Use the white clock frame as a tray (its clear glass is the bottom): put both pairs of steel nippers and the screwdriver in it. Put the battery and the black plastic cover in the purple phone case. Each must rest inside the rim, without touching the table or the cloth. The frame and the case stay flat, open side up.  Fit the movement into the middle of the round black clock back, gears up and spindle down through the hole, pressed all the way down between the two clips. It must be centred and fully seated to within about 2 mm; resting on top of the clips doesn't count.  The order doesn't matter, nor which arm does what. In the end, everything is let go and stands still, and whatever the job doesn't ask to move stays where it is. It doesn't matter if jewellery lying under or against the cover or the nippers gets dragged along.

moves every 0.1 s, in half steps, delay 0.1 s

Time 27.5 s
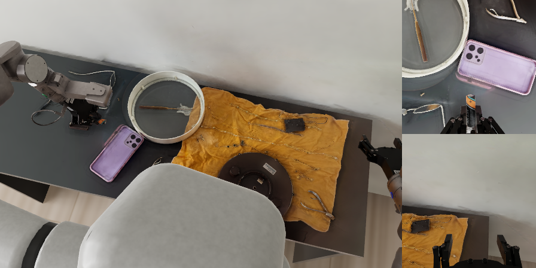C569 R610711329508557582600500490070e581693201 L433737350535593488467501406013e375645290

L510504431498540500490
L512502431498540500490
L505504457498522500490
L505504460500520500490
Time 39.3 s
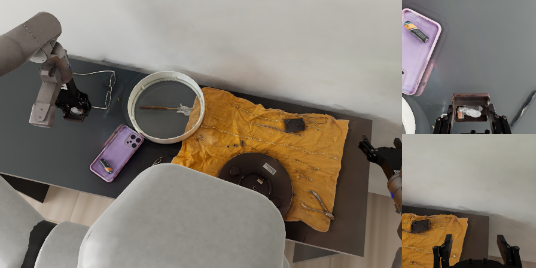C569 R610711329508557582600500490070e581693201 L417737360497598482401500513052e387635310

hold
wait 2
L525500490502504500490
L551500481504508499490
L566500472506510497490
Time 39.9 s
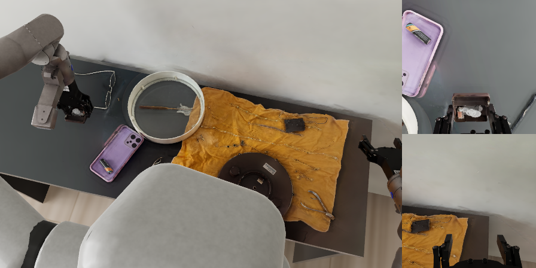C569 R610711329508557582600500490070e581693201 L421737358497598483401500515052e387634310

L564498472506510499490
L564498472504510499490
L567500474504510499490
L566500472504510499490
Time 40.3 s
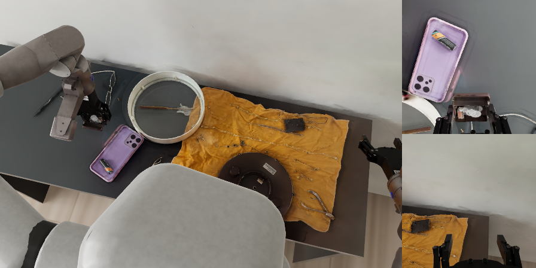C569 R610711329508557582600500490070e581693201 L434737353497599487402499521052e388634311

L566500470504510497490
L566500472506510497490
L564498472506510499490
L566498472504510499490
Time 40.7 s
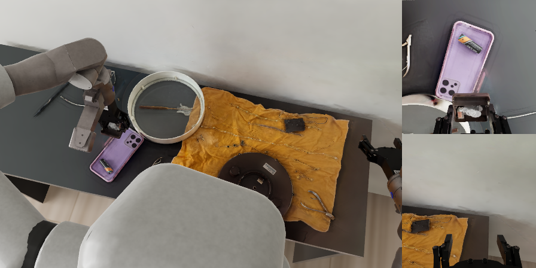C569 R610711329508557582600500490070e581693201 L445737348497600491403500526052e390633313

L567500474504510497490
L566500472506510497490
L566500470504510497490
L568500470504510497490
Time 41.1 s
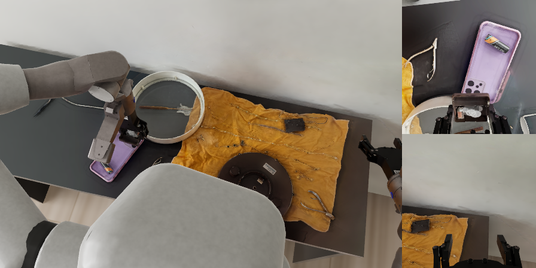C569 R610711329508557582600500490070e581693201 L458737343498600494405500532052e394633317

L566500472504510499490
L566500470504512497490
L568500472506512497490
L566500470506510497490
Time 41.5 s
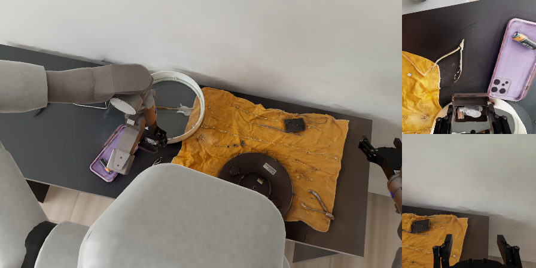C569 R610711329508557582600500490070e581693201 L471737338499600498407500538052e401634322

L568500470504510497490
L566502470504510497490
L568500470504510497490
L566500470504510497490
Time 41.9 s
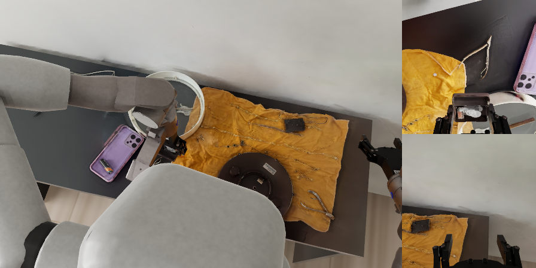C569 R610711329508557582600500490070e581693201 L484737333500600502410500543052e410635327

L568500472504510497490
L568500470504510497490
L568500470504510497490
L566500472504510497490
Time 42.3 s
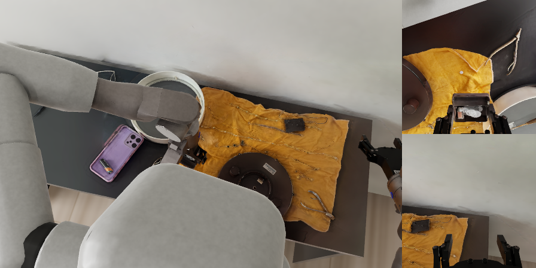C569 R610711329508557582600500490070e581693201 L497736327502600505413499549052e421636331

L566500472503508495490e568492514
L566500472503508495490e571488510
L563500477506510499490
L565500474506510497490
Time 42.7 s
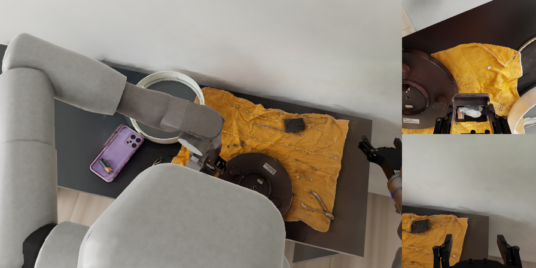C569 R610711329508557582600500490070e581693201 L512736321504600508416499554052e436636334

L568500472505510495490
L568500472504508497490e571496498
L568500470504508497490e572492495
L540500487504506497490
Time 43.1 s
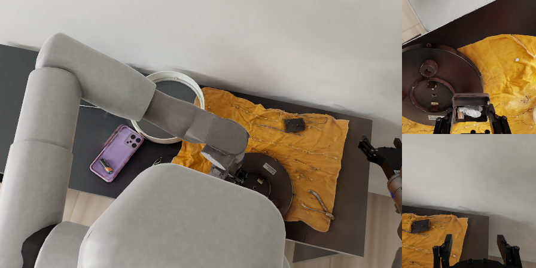C569 R610711329508557582600500490070e581693201 L525736316507599511419500559052e448636334

L532500488502506498490
L538500487504506497490
L543500480504506497490
L526500487
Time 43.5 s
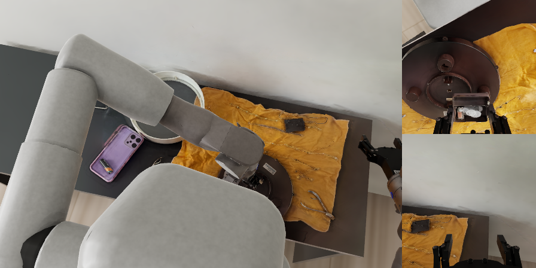C569 R610711329508557582600500490070e581693201 L531736314509599512421500562052e455636333

L521500490
L523500490500502498490e523496494
L524500488e523496494
L517500495502504500490
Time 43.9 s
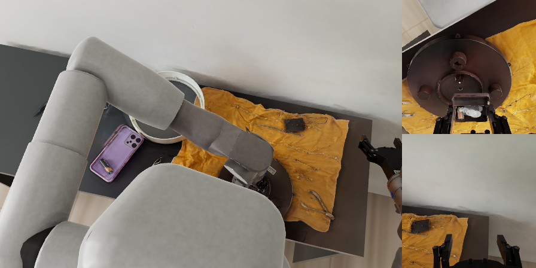C569 R610711329508557582600500490070e581693201 L535736311510599512422500563052e459636332

L515500495
L515500493
L515500493502502498490
L515500493
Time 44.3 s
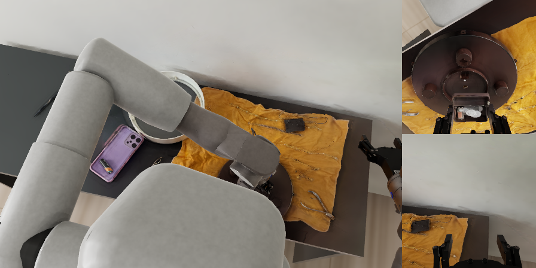C569 R610711329508557582600500490070e581693201 L538736311510599513423499564052e462636331

L511500492
L507500495
L504500497
L504500497
